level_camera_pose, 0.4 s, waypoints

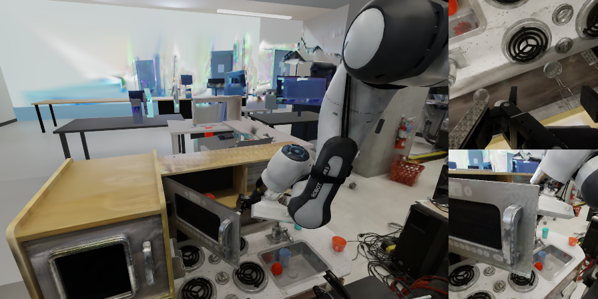R 95 482 669, -27 87 42, -96 -24 -11, 70. Camera 720, 0 33 94, 100 0 0
R524621417473587542404476489070

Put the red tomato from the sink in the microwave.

R547655418495597524405488529070
